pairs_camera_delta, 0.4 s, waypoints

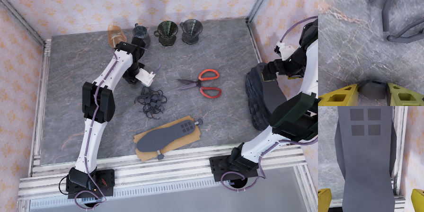R 466 -110 748, 6 32 95, 100 -7 -4, 80. L -116 -134 965, 1 32 95, -45 84 -28, 27. Camera 878, -2 -33 -94

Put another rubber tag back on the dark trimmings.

R: position x=+0 y=+0 z=+0 rotation rx=+0.1 ry=+0.0 rz=+0.0 grip=+1 | L: position x=-4 y=+10 z=-13 rotation rx=-3.3 ry=-0.9 rz=+0.4 grip=-4
